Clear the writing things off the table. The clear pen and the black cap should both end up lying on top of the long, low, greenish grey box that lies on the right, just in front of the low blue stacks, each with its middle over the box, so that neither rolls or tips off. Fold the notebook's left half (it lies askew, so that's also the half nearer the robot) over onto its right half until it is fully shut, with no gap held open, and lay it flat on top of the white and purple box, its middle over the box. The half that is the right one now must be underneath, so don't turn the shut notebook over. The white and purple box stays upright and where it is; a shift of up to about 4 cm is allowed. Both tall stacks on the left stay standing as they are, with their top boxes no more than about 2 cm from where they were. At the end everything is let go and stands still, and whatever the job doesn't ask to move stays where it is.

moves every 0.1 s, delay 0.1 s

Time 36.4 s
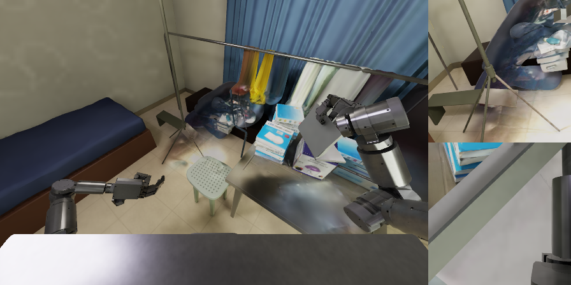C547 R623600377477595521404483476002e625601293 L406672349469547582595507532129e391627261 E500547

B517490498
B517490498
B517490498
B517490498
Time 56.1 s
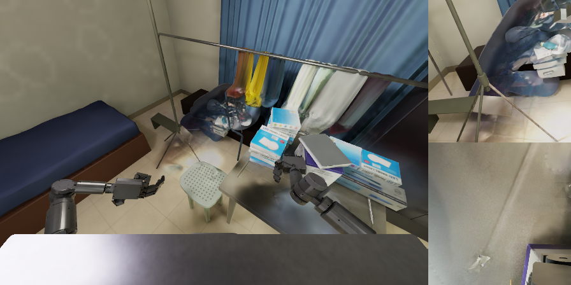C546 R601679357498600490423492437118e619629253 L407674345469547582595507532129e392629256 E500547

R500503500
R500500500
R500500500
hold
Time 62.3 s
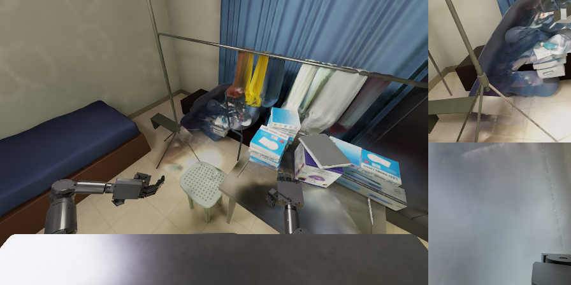C546 R585680326503599510427509433121e614633224 L407674345469547582595507532129e392629256 E500547

R503503500503499499500
R502502500
hold
R500500500
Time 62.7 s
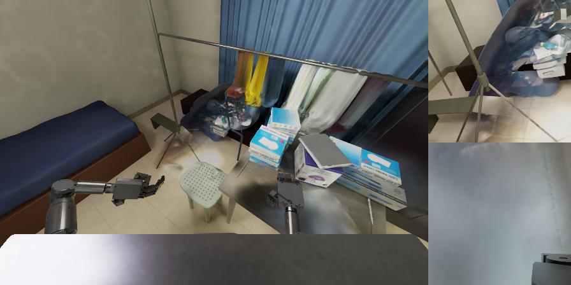C546 R585681326503599514428512432121e615633224 L407674345469547582595507532129e392629256 E500547

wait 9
R501486502
R502472504
R508483511500490499495
R515497517499481498495
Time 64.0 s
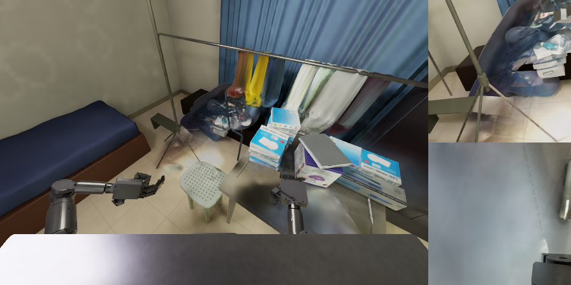C546 R587675327504599514430512430121e619631224 L407674345469547582595507532129e392629256 E500547

R520502520499479497492
R520504520499479497492
R520506519499479495492
R521506520499479495495
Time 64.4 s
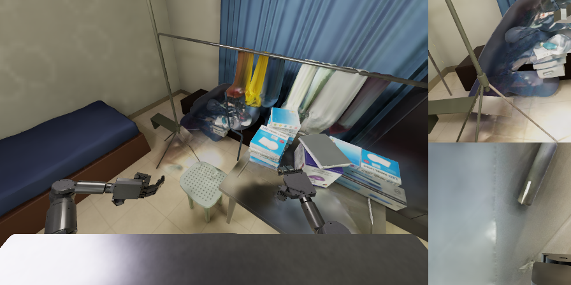C546 R595676335503599513455513412105e642623231 L407674345469547582595507532129e392629256 E500547

R514510512500487497492
R507514505500495498492
R501512502500498499492
R500508501500499500492
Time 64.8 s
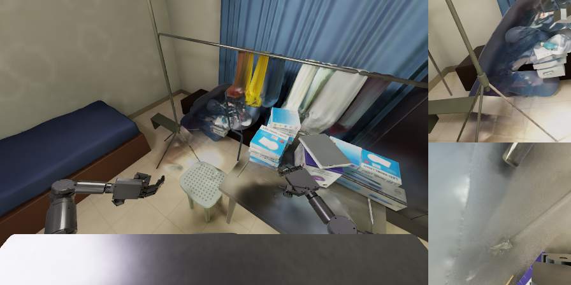C546 R600680340505599513470514406087e651617237 L407674345469547582595507532129e392629256 E500547

R500504500500500500492
R500501500500500500492
R499500500500500500492
R500500500500500500492
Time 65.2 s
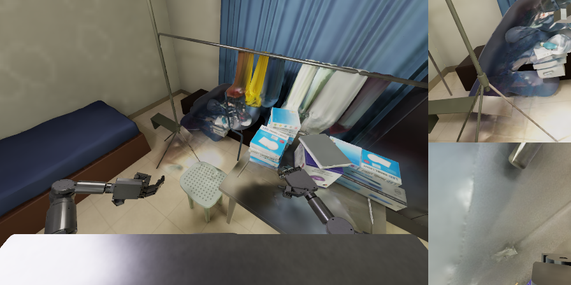C546 R600682340505599513471514405071e650617237 L407674345469547582595507532129e392629256 E500547

R500501500500500501492
R500500500500500500492
R500500500500500500492
R500500500500500500492
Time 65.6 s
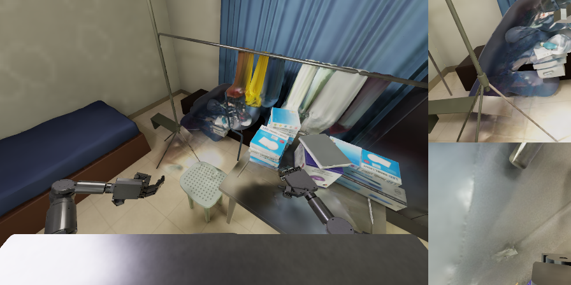C546 R600682340505599513471514405053e650617237 L407674345469547582595507532129e392629256 E500547

R500500500500500500492
R500500500500500500492
R500501500500500500492
hold
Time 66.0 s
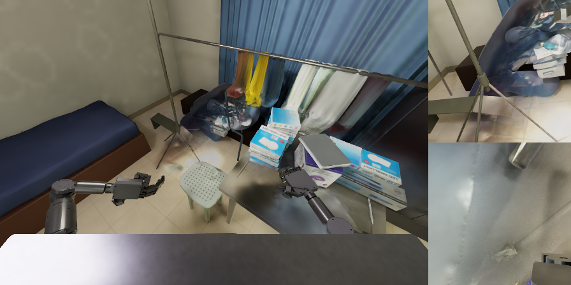C546 R600682340505599513471514405034e650617237 L407674345469547582595507532129e392629256 E500547

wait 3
R499501500
R499502501
R499502501
R499502501
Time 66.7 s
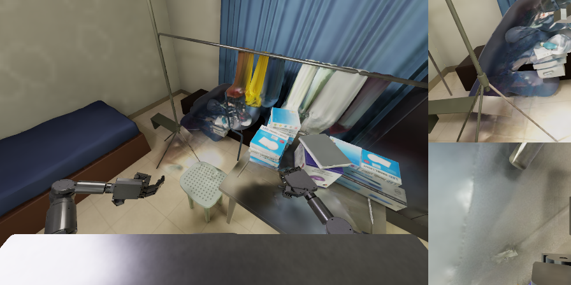C546 R600682340505599513471514405032e649618237 L407674345469547582595507532129e392629256 E500547

R499503501
R498502500
R498502500
R499502500
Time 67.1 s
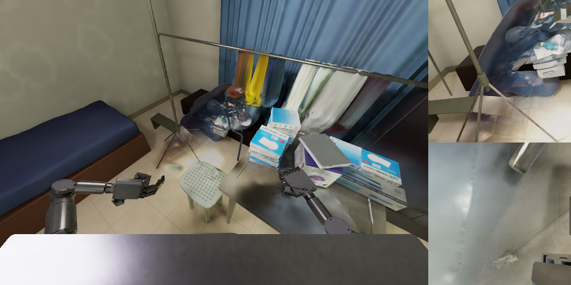C546 R599683340505599513471514405032e649618238 L407674345469547582595507532129e392629256 E500547

R499503500
R498503501
R498502501
R499501501
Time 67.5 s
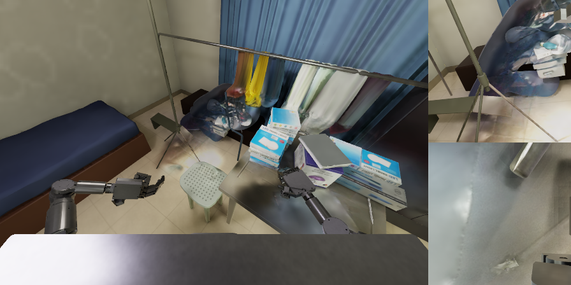C546 R599684340505599513471514405032e648619238 L407674345469547582595507532129e392629256 E500547

R500502500
R500503500
R500503500
R500502500
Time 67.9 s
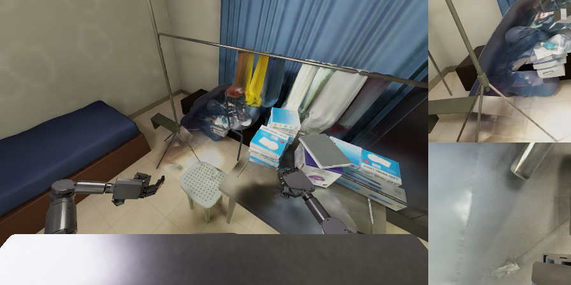C546 R599685340505599513471514405032e648619238 L407674345469547582595507532129e392629256 E500547

R499502500
R499503500
R500500500
R500500500
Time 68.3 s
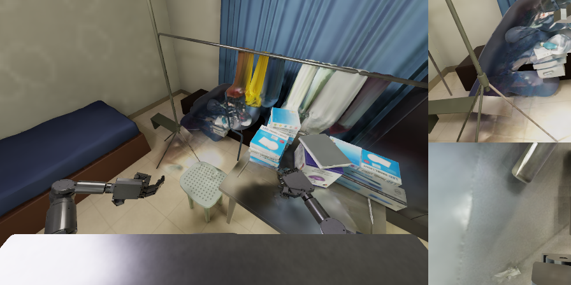C546 R598686341504599513471514405030e647619238 L407674345469547582595507532129e392629256 E500547

hold
hold
R500500500500500500495
R500499500500500500495
R500501500500500500492
